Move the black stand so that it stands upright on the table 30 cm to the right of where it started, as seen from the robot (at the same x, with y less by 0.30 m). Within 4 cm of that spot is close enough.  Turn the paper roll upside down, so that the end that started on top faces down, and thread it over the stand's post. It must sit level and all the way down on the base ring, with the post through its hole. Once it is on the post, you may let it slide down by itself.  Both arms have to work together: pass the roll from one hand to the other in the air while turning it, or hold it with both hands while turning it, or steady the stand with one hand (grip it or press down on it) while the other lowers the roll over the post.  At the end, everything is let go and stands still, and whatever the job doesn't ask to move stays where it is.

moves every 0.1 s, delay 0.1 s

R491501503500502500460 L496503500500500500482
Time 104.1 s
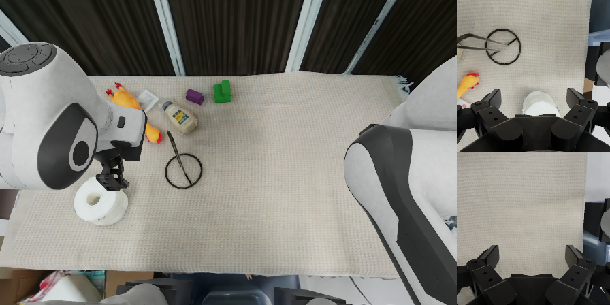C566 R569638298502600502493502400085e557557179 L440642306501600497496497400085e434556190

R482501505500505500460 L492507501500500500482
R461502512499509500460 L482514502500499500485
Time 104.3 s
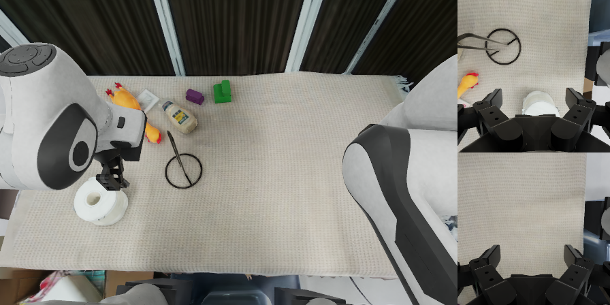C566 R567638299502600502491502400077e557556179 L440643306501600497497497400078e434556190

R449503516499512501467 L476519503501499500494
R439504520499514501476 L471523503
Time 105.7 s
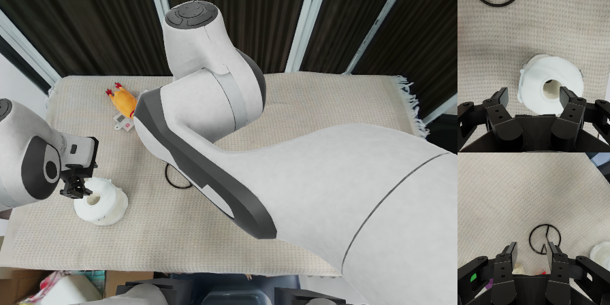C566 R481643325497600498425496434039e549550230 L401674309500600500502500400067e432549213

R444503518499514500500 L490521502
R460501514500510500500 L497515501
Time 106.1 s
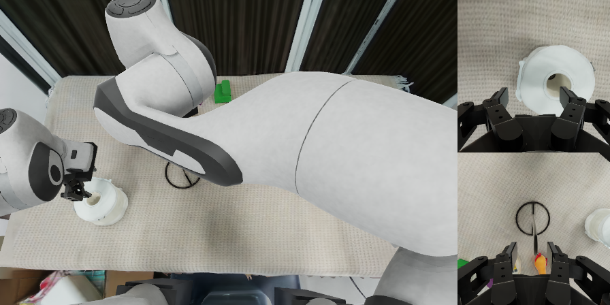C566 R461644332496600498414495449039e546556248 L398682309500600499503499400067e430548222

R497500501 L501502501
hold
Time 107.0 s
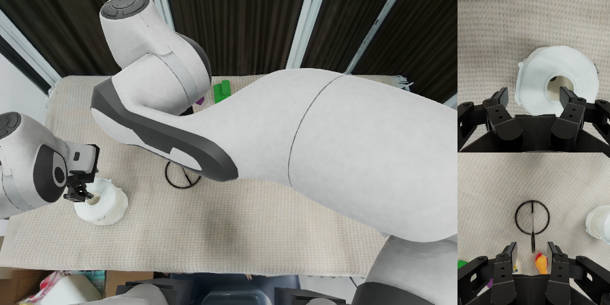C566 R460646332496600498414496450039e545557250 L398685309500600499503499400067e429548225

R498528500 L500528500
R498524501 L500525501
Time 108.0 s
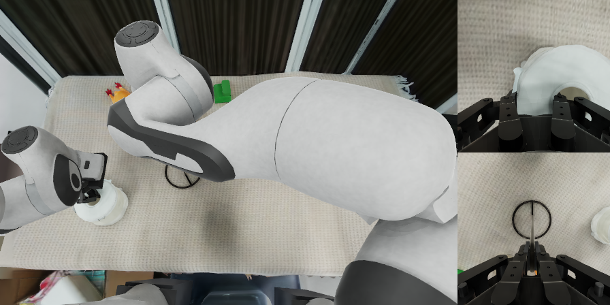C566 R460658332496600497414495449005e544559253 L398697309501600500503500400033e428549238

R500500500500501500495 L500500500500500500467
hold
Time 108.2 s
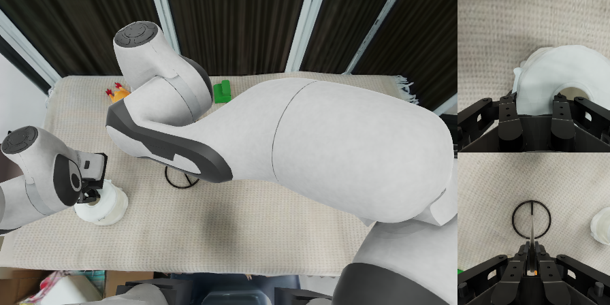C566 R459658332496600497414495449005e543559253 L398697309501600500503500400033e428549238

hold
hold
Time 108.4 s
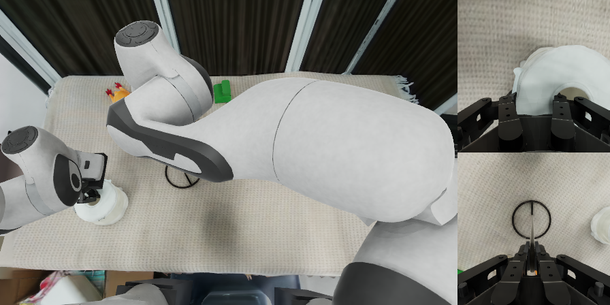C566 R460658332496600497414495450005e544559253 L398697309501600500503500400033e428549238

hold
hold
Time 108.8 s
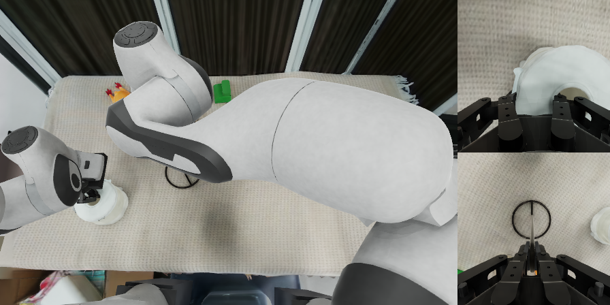C566 R459658332496600497414495450005e543559253 L398697309501600500503500400032e428549238

R500496500 L500492500
R500491500 L500483500
R504482500500498500496 L505468501500500497490
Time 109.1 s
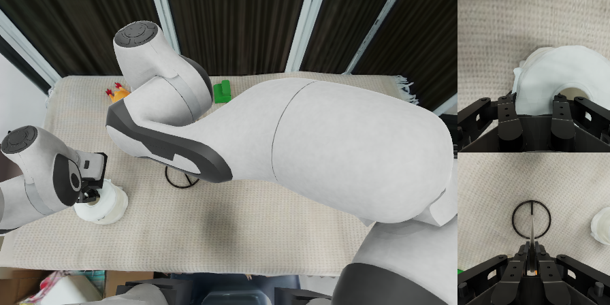C566 R459657332496600497414495450005e543559252 L398695310501600500503500400032e428549236

R508476500500496500496 L511459501500500493490
R522480500499491500496 L524461505500500485490
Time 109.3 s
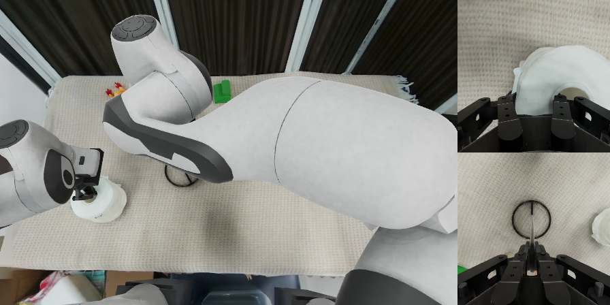C566 R460653332496600498415495448005e544558251 L399688310503600501503501400032e429548229

R533488501499486500496 L533468508500500479490
R543495501499483500496 L539474511500500474490
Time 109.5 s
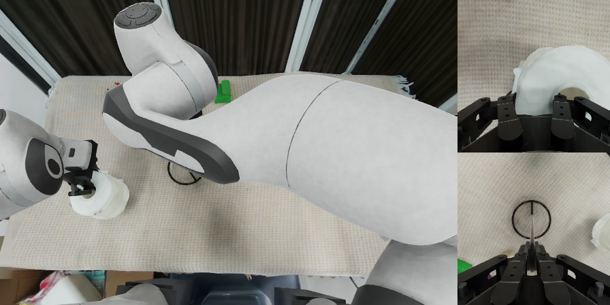C566 R465649332497600497419495441005e545556248 L405680311515599501503501400032e429548222

R545495501500482500496 L539474512501500474490
R544495500500481501496 L540473511501501473490
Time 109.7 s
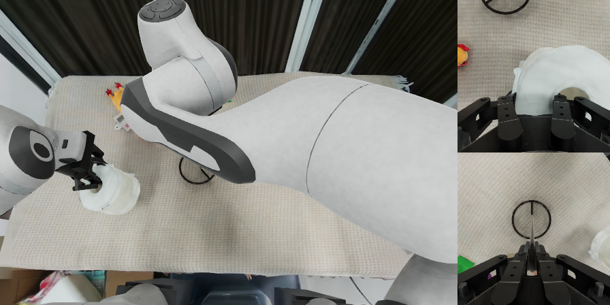C566 R475649333497600496427495431005e548554244 L413675314533594501503500400032e427549221

R545495501500481501496 L540473511501501473490
R546497502500482501496 L539473512501500473490
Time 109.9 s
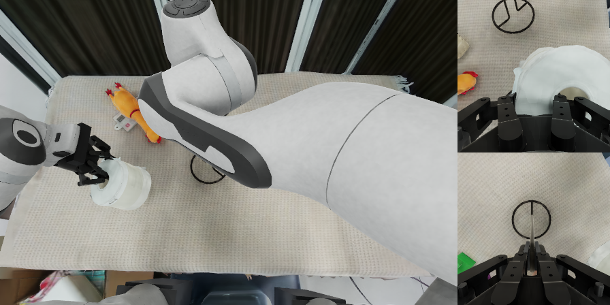C566 R484648333498600496438495422005e550552239 L421670316550586502503500400032e426549222

R545497502500481500496 L538474513501500474490
R544500501500481500496 L539474512501500474490
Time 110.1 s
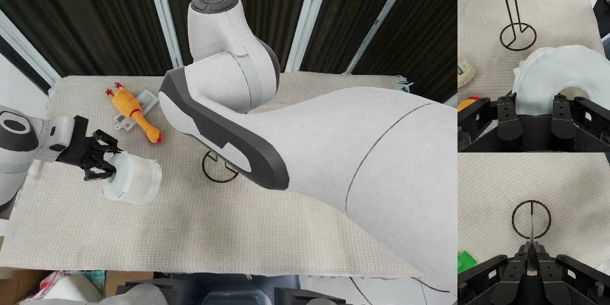C566 R494647334498600496450495414005e551551235 L430664318566575502503500400032e425549225

R544501501500481500496 L539473512501501474490
R546503501500481500496 L538472512501500474490
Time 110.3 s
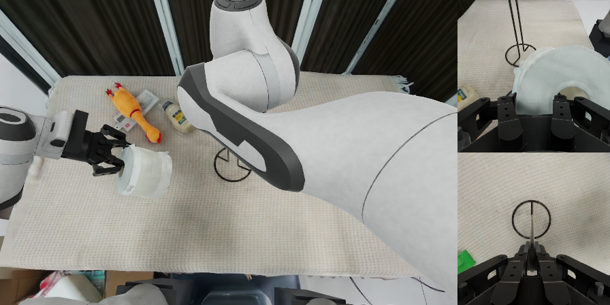C566 R503647334499600495462495407005e552550232 L438659320579561503503500400032e425549229

R545503502500481500496 L538472512501500473490
R544503501500482501496 L538472512502500473490
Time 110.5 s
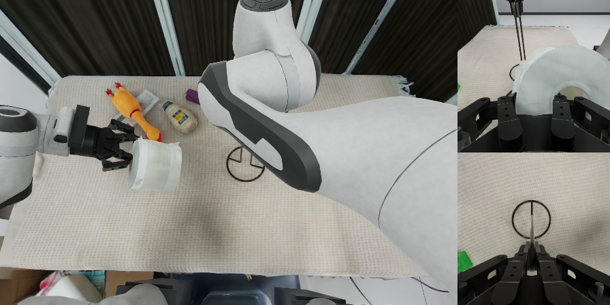C566 R513648335500600495476495403005e553550230 L446653323589545503503500400032e426549235

R543503502500482501496 L538473512501501473490
R536506501500485500496 L538472512501501474490
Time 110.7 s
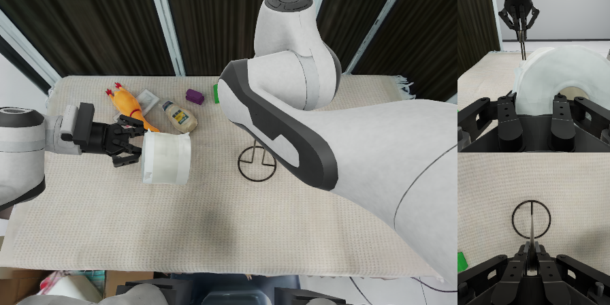C566 R523649335500600495489495401005e554549228 L454648325596527503503500400032e427550241

R527510501500489500496 L538471512501500474490
R512514500500494500496 L538471512501500474490
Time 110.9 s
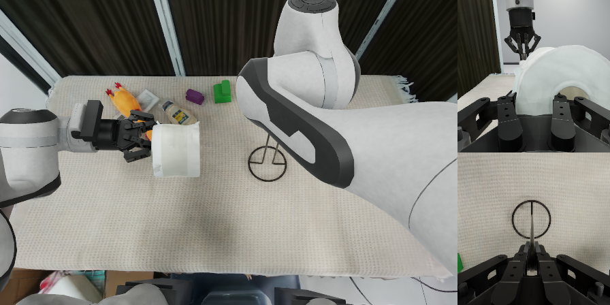C566 R530650335500600495499495400005e554549227 L462642327600508503503500400032e429552248

R504516501 L537471511502500473490
R499513501 L535474512501500474490
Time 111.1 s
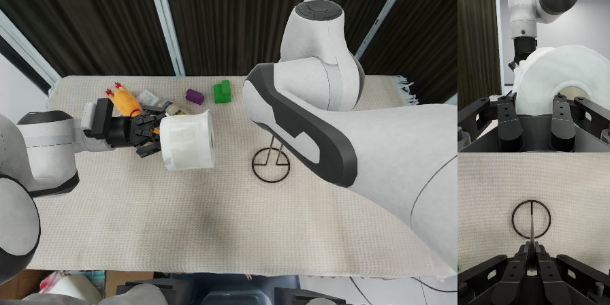C566 R532653335500600495502495400005e555549228 L470636329599489503503500400032e431554255

R499510501 L534475512501500476490
R500504500 L524479508501500483490
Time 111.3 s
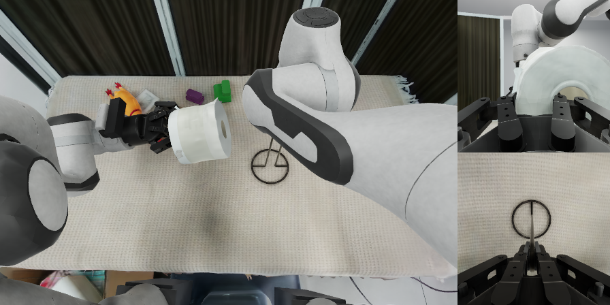C566 R532656335500600495503495400005e555549229 L478631332596471503503500400032e434556261

R500503500 L515484505501500488490
L503491502500500494490
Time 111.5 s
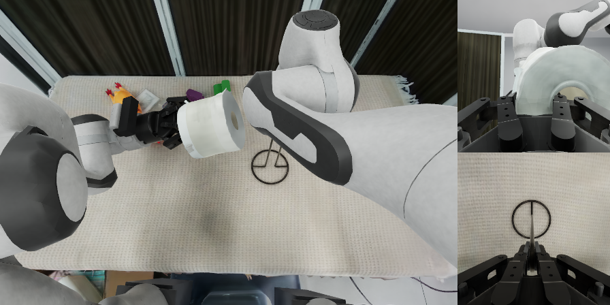C566 R532657335500600495503495400005e555549230 L483628333592461503503500400032e436558265

L500495500
L499498500
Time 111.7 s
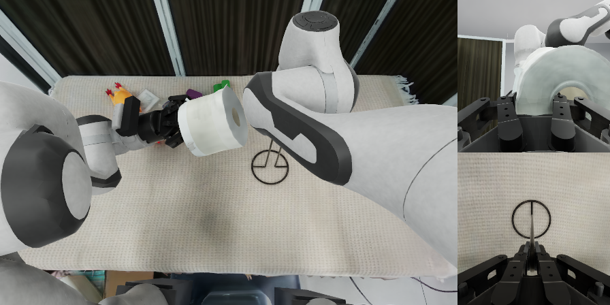C566 R532657335500600495503495400005e555549230 L484627334591458503503500400032e437559266

L499496500
L499496499
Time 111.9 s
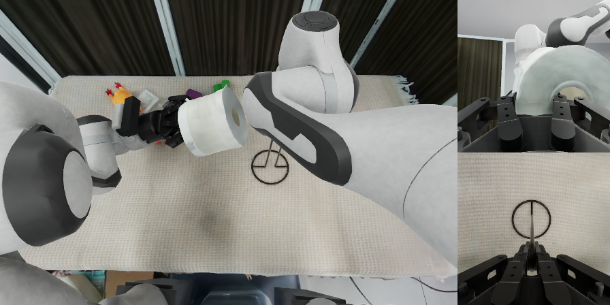C566 R532657335500600495503495400005e555549230 L484627334591458503503500400032e437559266

L499497499
hold
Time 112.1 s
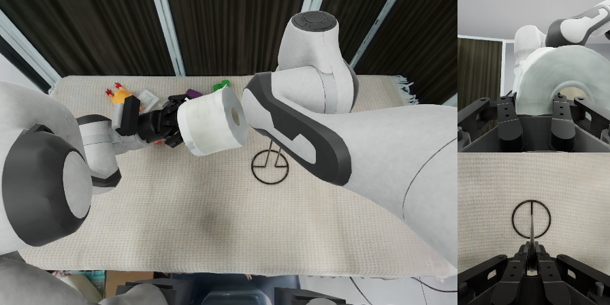C566 R532657335500600495503495400005e555549230 L484627334591458503503500400032e437559266

hold
hold
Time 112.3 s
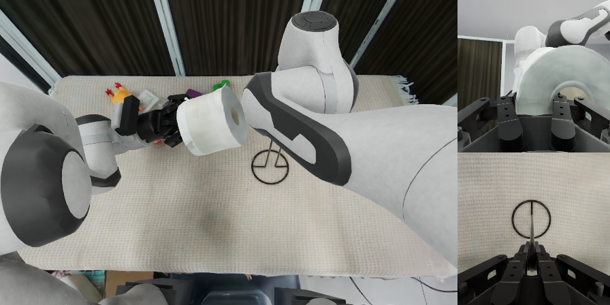C566 R532657335500600495503495400005e555549230 L483626334591458503503500400032e437559266

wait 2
R500499500500500500536
R500499500500500500536
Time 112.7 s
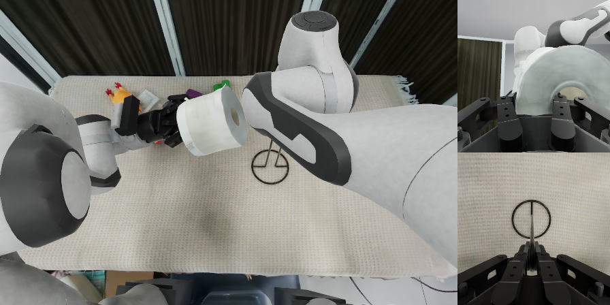C566 R532657335500600495503495400006e555549230 L483626334591458503503500400032e437559266

R500496500500500500533
R500494499500500500525
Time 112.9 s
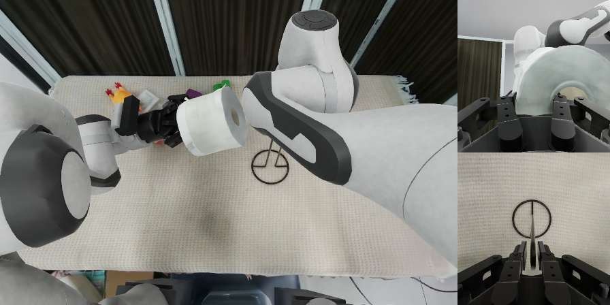C566 R532657336500600495503495400020e555549230 L483626334591458503503500400032e437559266

R499481499500500501516
R498470499500500502507
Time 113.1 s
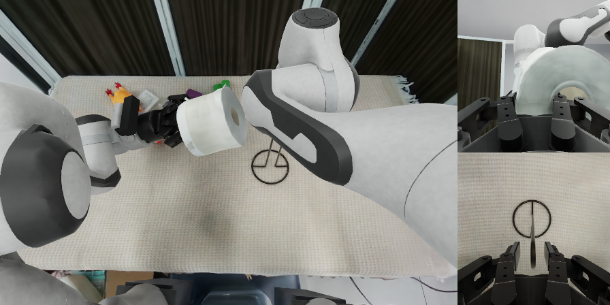C566 R532655336500600495503495400036e555549229 L483626334591458503503500400032e437559266

R492465495499499509527
R488469490499500515527
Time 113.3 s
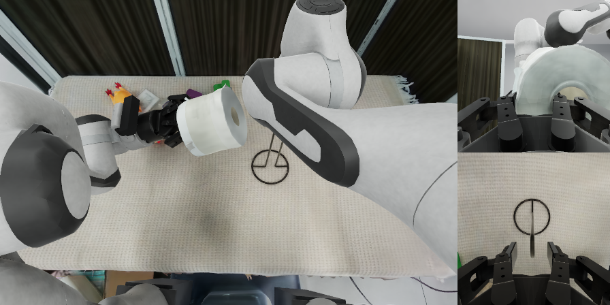C566 R531648336498600495503495400040e555549226 L483626334591458503503500400032e437559266

R483476485500500522526
R480477483500500525517
